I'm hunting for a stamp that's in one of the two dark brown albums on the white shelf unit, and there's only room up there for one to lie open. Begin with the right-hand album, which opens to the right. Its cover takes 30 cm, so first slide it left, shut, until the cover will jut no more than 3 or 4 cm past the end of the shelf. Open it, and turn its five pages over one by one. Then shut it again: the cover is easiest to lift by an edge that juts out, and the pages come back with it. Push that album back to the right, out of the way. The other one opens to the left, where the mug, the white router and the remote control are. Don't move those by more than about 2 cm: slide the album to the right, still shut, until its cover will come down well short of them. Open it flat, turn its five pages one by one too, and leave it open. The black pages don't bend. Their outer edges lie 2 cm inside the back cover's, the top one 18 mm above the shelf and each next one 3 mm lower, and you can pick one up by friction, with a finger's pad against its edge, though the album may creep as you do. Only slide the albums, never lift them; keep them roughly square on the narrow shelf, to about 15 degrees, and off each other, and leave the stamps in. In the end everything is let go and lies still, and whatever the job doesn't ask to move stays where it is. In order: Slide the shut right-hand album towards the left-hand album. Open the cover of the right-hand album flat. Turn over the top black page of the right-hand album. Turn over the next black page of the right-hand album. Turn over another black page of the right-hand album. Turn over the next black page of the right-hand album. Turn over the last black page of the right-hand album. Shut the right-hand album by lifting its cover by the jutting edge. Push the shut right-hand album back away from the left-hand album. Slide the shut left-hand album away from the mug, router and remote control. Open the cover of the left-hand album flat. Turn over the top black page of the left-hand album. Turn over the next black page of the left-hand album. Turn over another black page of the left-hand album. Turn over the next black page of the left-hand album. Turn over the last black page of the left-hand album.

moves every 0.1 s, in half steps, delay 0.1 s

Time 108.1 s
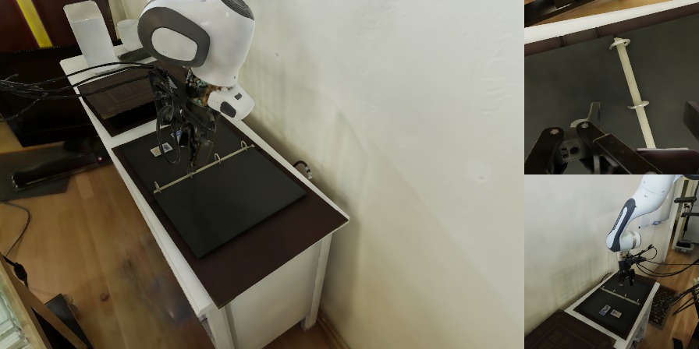C544 R452626395461592499467487593080e403474376

R441488556485510496500e463482509
R454488544489508496500
R452488551489508496500
R453490557488508497500
R448490566486510497500
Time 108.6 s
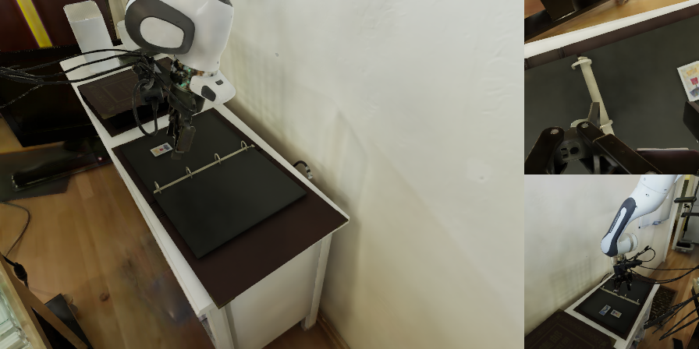C544 R443625405461592493470495595080e398474380

R457492551488508498500
R453494553487508499500
R451498554485508500500
R447500560483510501500
R442506568483510501500
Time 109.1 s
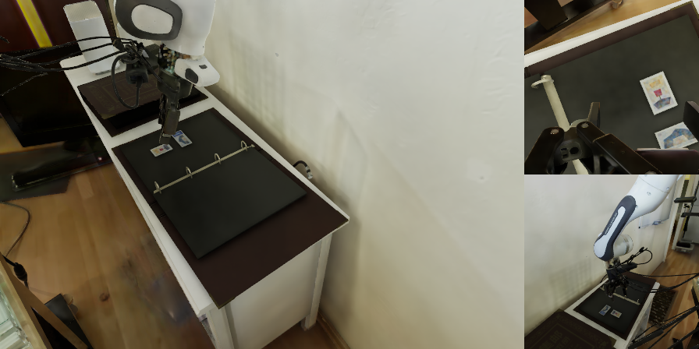C544 R435624417462592488475502597080e392475384

R439510572483508501500
R443514566483508501500
R450532561487504501500
R457544553491504499500
R464550544494502501500
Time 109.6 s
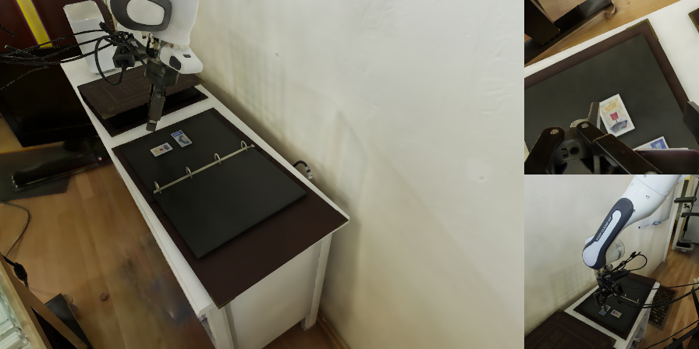C544 R424627430462591483479510597080e387479389

R470548537
R481534526
R489532515
R495530509
R496528506
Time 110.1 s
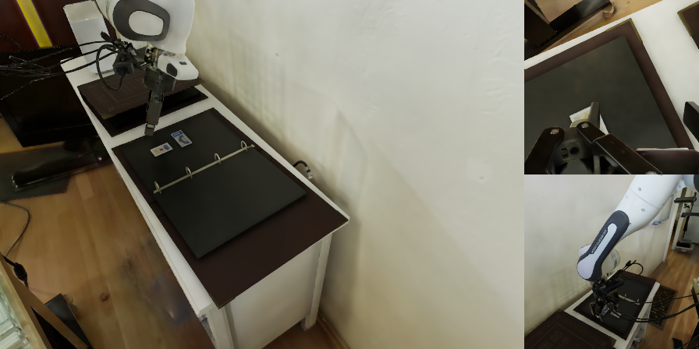C544 R420634435463590480478512597080e386486393

R494528507
R494526507503506501500
R493524509503506503500
R495524509505506502500
R496524511505506502500
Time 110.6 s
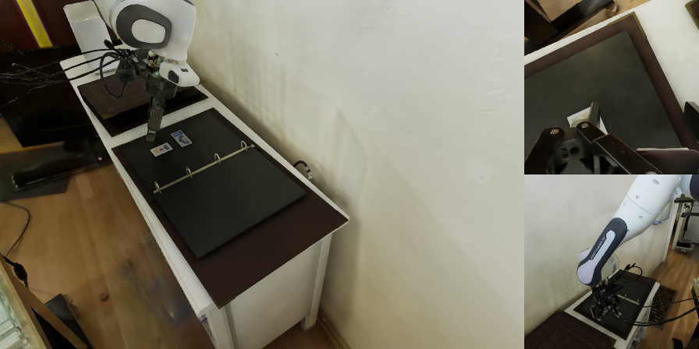C544 R420638434463590478477514596080e386490394

R498520510505506502500
R498514512504504500500
R497510512504504500500
R497506512504504500500e511498495
R496504511504504500500e511496495
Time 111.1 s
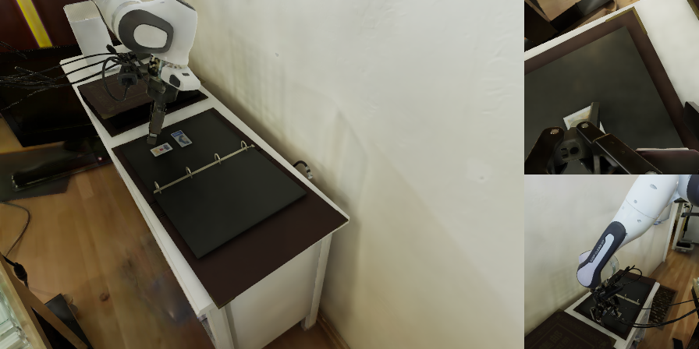C544 R420641434462590478478514596080e387492395

R497504508504506500500
R499502503
hold
hold
R496496500
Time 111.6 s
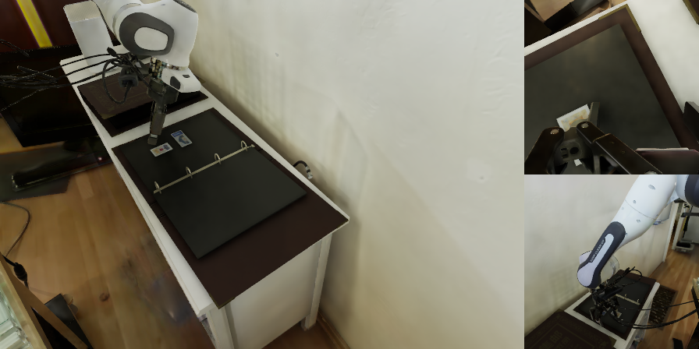C544 R420642435462590481480512597080e388492394

R496496500
R496496500
R497496497
R497496497
R497496497
R497496499
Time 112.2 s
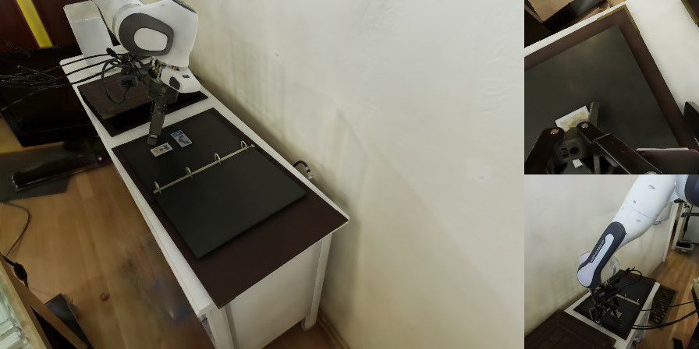C544 R420642436462590481480512597080e388492394

R497496499
hold
hold
hold
hold
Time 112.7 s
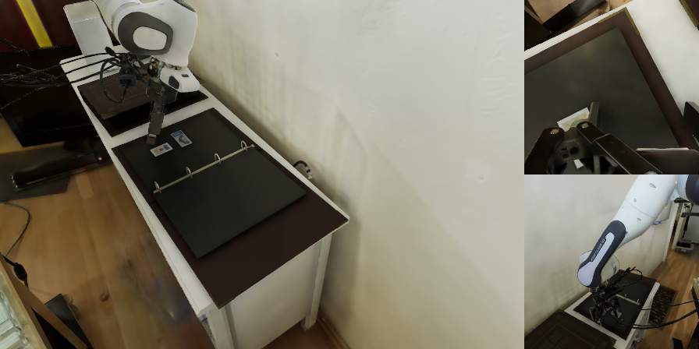C544 R420641435461590481480512597080e388491394

hold
R505502496
R509500492
R508500492
R511502489
R513504486
R514504487
R513504490
R510506493
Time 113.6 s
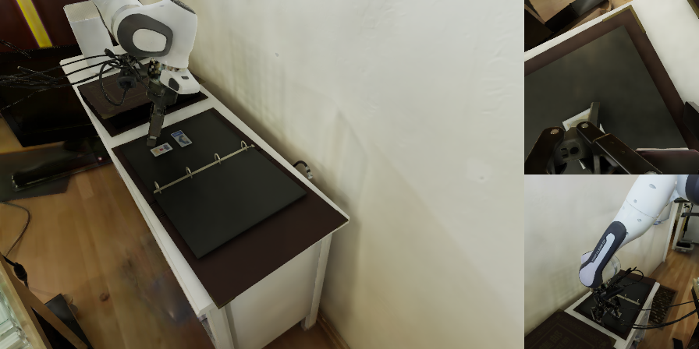C544 R420642434462590481481513597080e388491394

R509508496
R507510497
R507512497
R508514499
R508516499
R508518499
R508522499
R508524499
R508522499
R508520499
R500500500500500500500
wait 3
R506500493
R510500487497502499500
R511500485
R514500481
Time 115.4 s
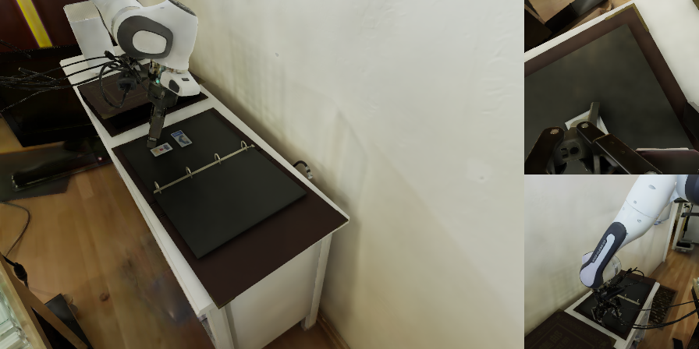C544 R420642433462590481482513598081e389491394

R517500478497504499500
R515500480
R514500483
R513498484
R512496482
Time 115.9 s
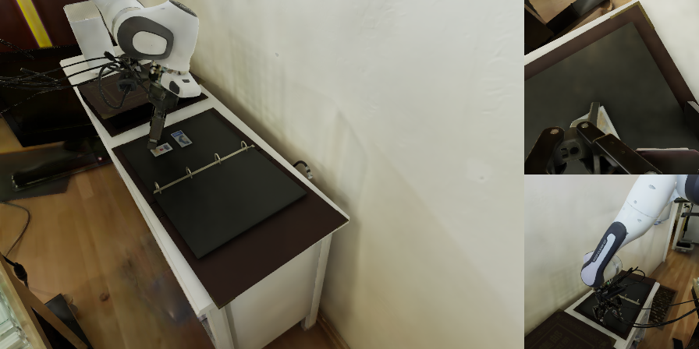C544 R421642431462590481483513598081e389491393

R511494480
R510490478
R509488476
R509486476496502502500
R509486476
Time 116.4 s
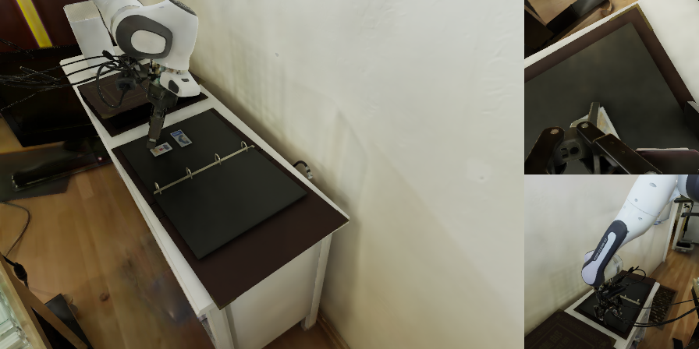C544 R421641431462590482484513598081e389490393

R510486478
R509486481
R509484481497500499500
R511484480
R511484480
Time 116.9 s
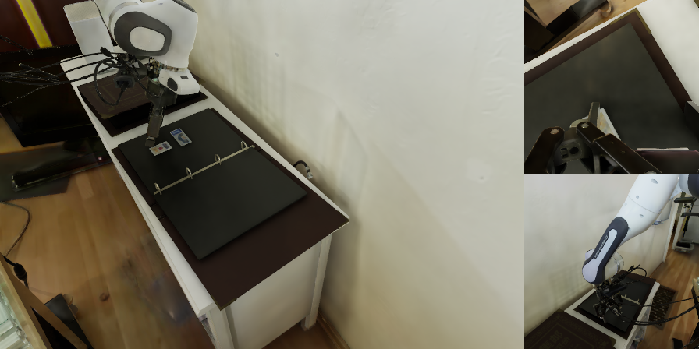C544 R421639430461591482485513598081e388488392

R511484480
R511484480497500499500
R511484480
R510486478
R510486478
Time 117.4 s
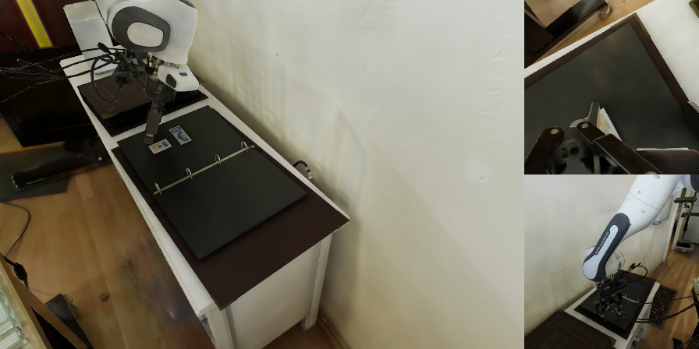C544 R421636430461591483486512598081e388485391

R510486478
R510486478497500499500
R510486478
R510486478
R511486480
